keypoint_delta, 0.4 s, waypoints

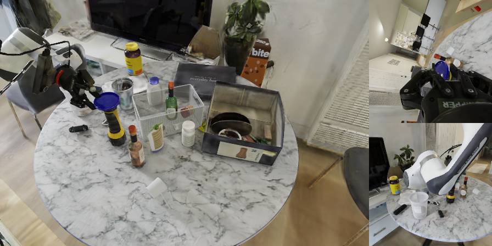R -289 527 632, 77 23 -59, -41 89 -19, 44. Camera 742, 1 70 71, 100 -2 0

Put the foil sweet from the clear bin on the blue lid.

R495499496498504498502496500
